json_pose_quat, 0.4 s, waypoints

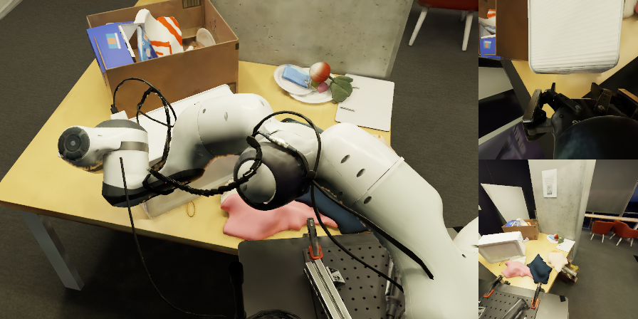R 549 654 226, 57 0 -82, -74 -44 -52, 88. Camera -291 347 1153, 67 -3 -74, -4 -100 0
{"arm": {"position": [0.549, 0.654, 0.226], "rotation": [0.159, -0.809, 0.505, -0.255], "gripper": 0.088}}

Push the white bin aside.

{"arm": {"position": [0.552, 0.657, 0.227], "rotation": [0.164, -0.811, 0.497, -0.261]}}
